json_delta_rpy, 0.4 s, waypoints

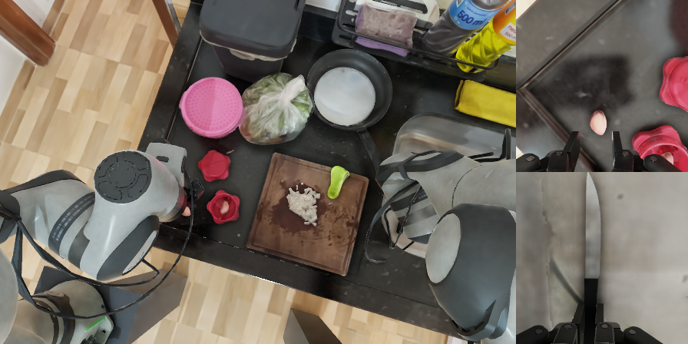R 446 -398 -139, 0 0 -100, -1 -100 0, 13. L 279 145 67, 0 0 -100, 76 -65 0, 34. Camera 251 -38 867, 18 5 -98, 27 -96 0

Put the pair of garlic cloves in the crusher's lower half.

{"right": {"position": {"x": 0.0, "y": 0.0, "z": 8.2}, "rotation": {"roll": -0.1, "pitch": 0.0, "yaw": 0.0}, "grip": 0.30}, "left": {"position": {"x": -0.5, "y": -1.2, "z": -42.2}, "rotation": {"roll": 0.0, "pitch": 0.1, "yaw": 4.2}}}
